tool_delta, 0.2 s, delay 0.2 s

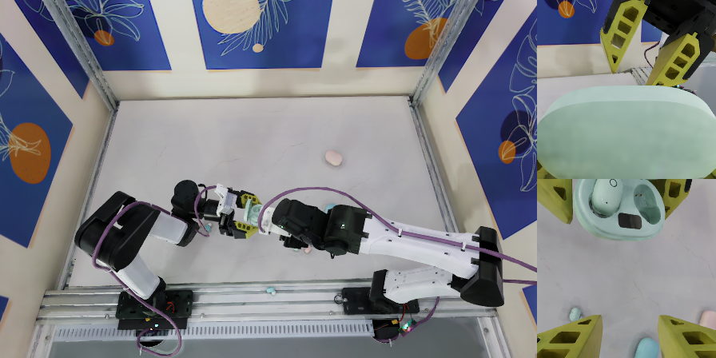R 38 772 343, -34 78 52, 20 -49 85, 35. L -38 794 361, 99 1 -17, -17 -1 -99, 58. Camera 961, -1 86 52, 100 1 0

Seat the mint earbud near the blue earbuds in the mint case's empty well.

R481493508501494548501 L501500500500500501460
